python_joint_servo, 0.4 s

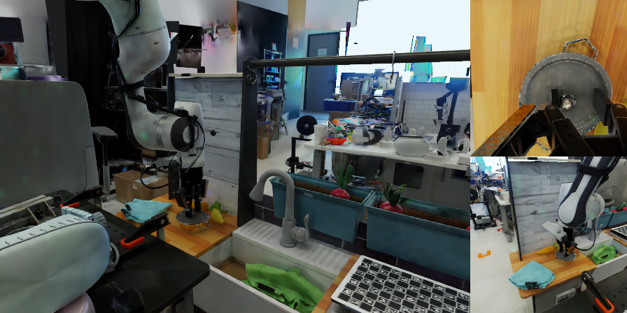R joints -2 55 5 -106 -16 161 97, 592 55 44, 0 0 -100, 99 16 0, 38. Camera 23 -598 459, 74 62 -26, 64 -77 0
arm.servo_j([-0.026, 0.962, 0.087, -1.854, -0.278, 2.819, 1.698])
arm.gripper.move(0.038)

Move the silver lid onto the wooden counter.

arm.servo_j([-0.025, 0.952, 0.086, -1.868, -0.279, 2.813, 1.702])
arm.gripper.move(0.000)
